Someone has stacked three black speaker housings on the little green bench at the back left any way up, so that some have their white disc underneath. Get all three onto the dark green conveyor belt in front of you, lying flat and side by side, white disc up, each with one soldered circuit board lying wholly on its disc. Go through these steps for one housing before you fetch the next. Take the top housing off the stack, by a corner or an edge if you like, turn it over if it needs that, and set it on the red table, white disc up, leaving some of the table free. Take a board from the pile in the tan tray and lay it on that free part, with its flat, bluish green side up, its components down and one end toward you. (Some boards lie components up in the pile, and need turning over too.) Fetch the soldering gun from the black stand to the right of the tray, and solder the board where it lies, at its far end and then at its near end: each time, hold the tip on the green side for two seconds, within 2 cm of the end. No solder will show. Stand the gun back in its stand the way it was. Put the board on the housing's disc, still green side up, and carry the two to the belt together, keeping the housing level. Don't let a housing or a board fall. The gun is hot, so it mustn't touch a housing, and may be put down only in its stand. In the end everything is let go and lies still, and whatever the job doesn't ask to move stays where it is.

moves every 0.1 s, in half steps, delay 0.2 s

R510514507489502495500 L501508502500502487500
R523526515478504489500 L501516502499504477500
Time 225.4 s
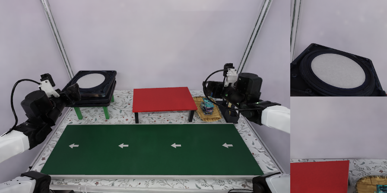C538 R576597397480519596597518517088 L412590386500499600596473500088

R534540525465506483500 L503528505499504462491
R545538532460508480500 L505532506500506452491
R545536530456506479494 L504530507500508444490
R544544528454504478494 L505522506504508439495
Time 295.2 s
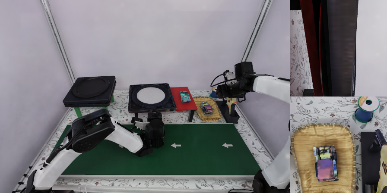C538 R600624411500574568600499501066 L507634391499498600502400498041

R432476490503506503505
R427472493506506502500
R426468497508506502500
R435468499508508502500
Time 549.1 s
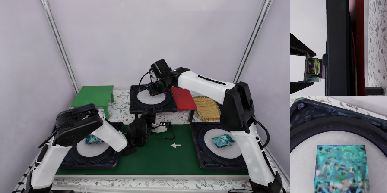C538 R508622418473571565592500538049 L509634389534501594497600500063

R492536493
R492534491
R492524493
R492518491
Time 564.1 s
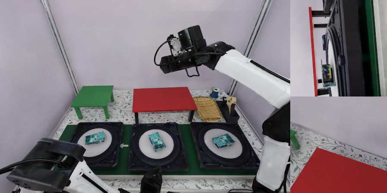C538 R524576405465550580592499540078 L512649318544521588492598481043

L473466498501512517500
L478462498501514519500
L478468496501516523500
L481476494503516526500
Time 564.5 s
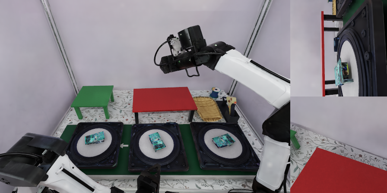C538 R524576405466550580592499540078 L510638316548519586497598480043

L481484492504518528500
L484486491503518530500
L486492490503518530500
L488496490504516528500
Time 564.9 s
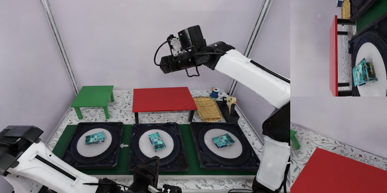C538 R524576405466550580592499540078 L509625315552518584498598480043

L494514492503514526500
L500528492503512524500
L502538492501510523500
L502540492502508521500
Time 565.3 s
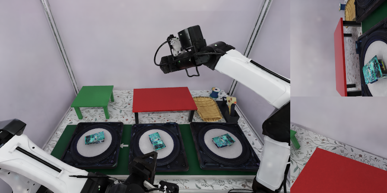C538 R524576405465550580592499540078 L507619315554519582494598481043

L502538492500508521500
L504536493501508519500
L504532495499506516500
L503526497501504511500
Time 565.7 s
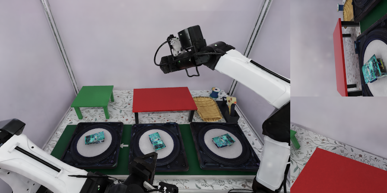C538 R524576405465550580592499540078 L506620314555520581490598482043

L502520499500502506500
L502516499
L500510500
hold
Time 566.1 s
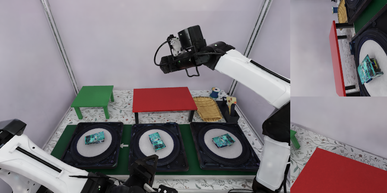C538 R524576405465550580592499540078 L507622314556523580485597482043

hold
hold
hold
hold
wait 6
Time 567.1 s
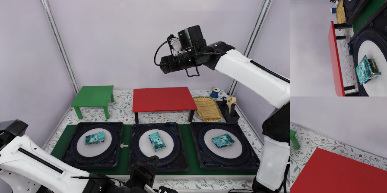C538 R524576405465550580592499540078 L507623314556524580484597482043

hold
hold
hold
hold
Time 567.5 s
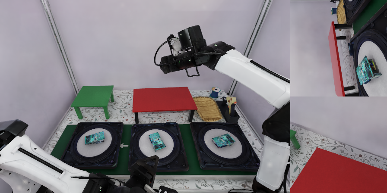C538 R524576405465550580592499540078 L507623314556524579485597482043

done
